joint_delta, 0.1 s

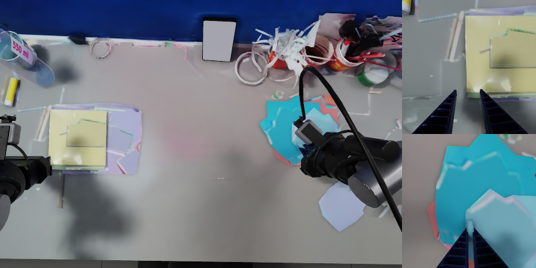R joints -26 -67 46 -102 -63 50 -102, 335 -279 19, 23 26 -94, 74 -67 0, 8. L joints 10 38 8 -119 36 81 79, 290 376 60, 34 1 -94, 3 -100 0, 37. Camera 286 13 852, 9 -3 -100, 2 -100 3

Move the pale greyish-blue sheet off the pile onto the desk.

R494462484451479525522492 L500500500500500500500499
